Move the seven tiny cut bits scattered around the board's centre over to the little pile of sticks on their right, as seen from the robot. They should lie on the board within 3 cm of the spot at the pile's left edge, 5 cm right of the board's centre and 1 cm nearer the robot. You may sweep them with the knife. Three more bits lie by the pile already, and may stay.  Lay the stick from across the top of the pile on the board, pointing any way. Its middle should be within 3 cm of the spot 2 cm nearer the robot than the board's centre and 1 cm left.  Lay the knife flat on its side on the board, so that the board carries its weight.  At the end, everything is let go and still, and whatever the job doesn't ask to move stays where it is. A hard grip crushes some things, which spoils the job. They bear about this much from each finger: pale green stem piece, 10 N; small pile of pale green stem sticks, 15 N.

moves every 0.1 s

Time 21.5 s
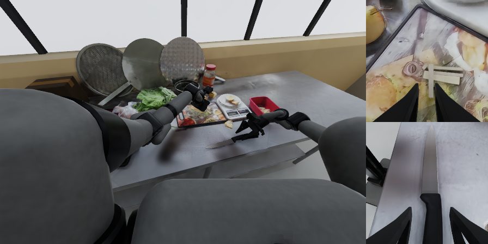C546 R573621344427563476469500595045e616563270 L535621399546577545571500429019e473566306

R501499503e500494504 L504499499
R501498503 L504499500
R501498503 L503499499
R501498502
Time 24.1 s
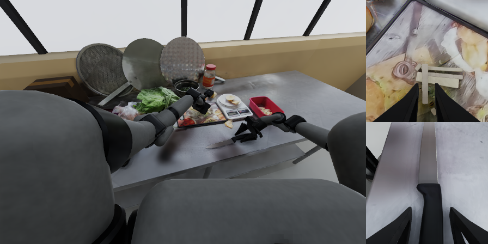C546 R574627345427564477469500595039e614561275 L537626398546576545570499429017e475567306

R499499500500500500460 L500499500501499500489
R500499500500500500468 L500499500500499500494
R500500500500500500476
R500500499499500500476
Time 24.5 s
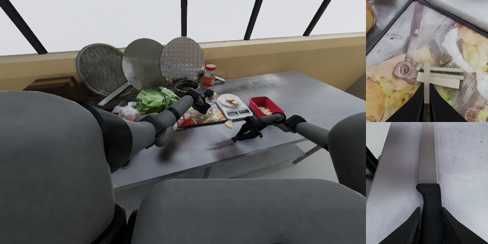C546 R574627345427564477469500595025e614560274 L537626398546576546571500430006e475567306

R499499499500499500476
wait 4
R499485501 L500498500
R498470501 L500496500
R496468506499506499490 L499495500
R497476511498512498490 L500493500
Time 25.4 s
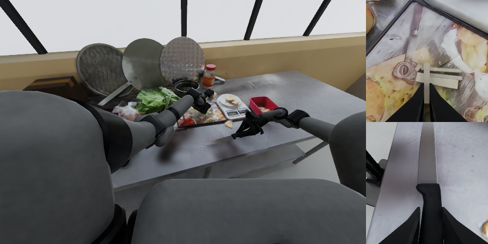C546 R572619345426564479473501596025e616555273 L538625398546576546571500430006e475567306

R494488509496516498490 L499488500
R493493507496518498490 L499483500
R494495507496519498490 L496481501
R494492510496519498490 L495481500
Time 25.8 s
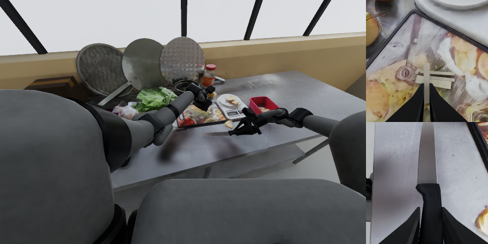C546 R568618348424565493498509600025e619548270 L538619398546576546571499429006e473566306

R492492510496519498490 L487484498499498502500
R491493510496519498490 L481485497498496503500
R492494511497519498490 L475487496497494503500
R492494511497519498490 L472488496497494502500
